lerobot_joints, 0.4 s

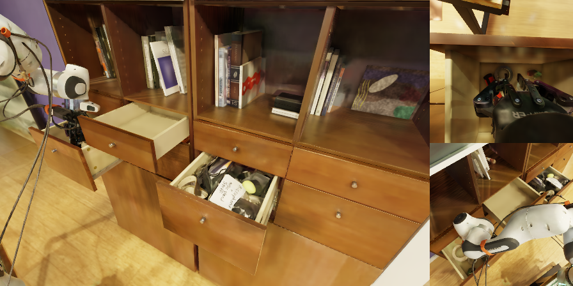R joints 14 25 22 -106 2 114 29, 445 351 -207, -33 0 -94, -10 99 4, 33. Camera 101 -595 320, 72 44 -53, 53 -85 2
{"j1.pos": 14.1, "j2.pos": 25.2, "j3.pos": 21.9, "j4.pos": -105.6, "j5.pos": 1.9, "j6.pos": 114.1, "j7.pos": 29.4, "grip.pos": 37}

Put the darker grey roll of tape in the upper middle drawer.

{"j1.pos": 15.1, "j2.pos": 27.7, "j3.pos": 21.7, "j4.pos": -105.2, "j5.pos": 1.5, "j6.pos": 116.9, "j7.pos": 30.0, "grip.pos": 37}
